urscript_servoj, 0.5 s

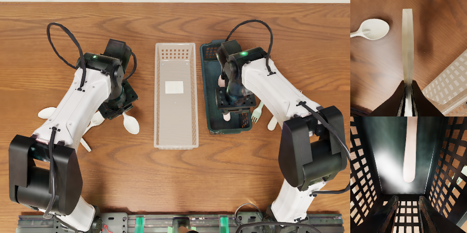R joints 19 112 83 -67 0 15, 321 -144 71, -10 -2 -99, 5 -100 2, 28. L joints -15 100 77 -66 2 -48, 310 172 106, 1 -2 -100, 56 -83 2, 8. Camera 25 31 888, 32 -1 -95, 0 -100 1
servoj([0.3358, 1.9482, 1.4562, -1.1657, -0.0073, 0.2572]) # right
rq_move(176) # right
servoj([-0.2581, 1.7516, 1.3525, -1.1448, 0.0286, -0.8331]) # left
rq_move(233) # left

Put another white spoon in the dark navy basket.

servoj([0.0164, 1.8402, 1.5574, -1.2843, -0.0023, 0.3684]) # right
rq_move(160) # right
servoj([-0.6462, 1.9773, 1.7445, -1.1607, -0.0377, -1.0618]) # left
rq_move(255) # left
